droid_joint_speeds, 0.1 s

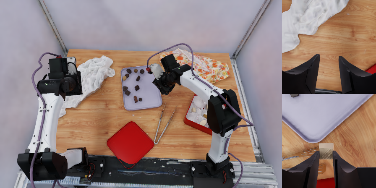R joints 29 110 89 -42 -11 -27, 378 -76 111, 29 38 -88, 85 -52 5, 23. L joints 5 68 71 -54 -1 -1, 288 335 239, 63 7 -77, 12 -99 0, 32. Camera -168 14 976, 51 3 -86, 4 -100 -1

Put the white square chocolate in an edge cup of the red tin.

[-0.24, -0.27, -0.32, -0.14, -0.07, -0.33, 0.85, 0.00, 0.00, 0.00, 0.00, 0.00, 0.00, 0.64]
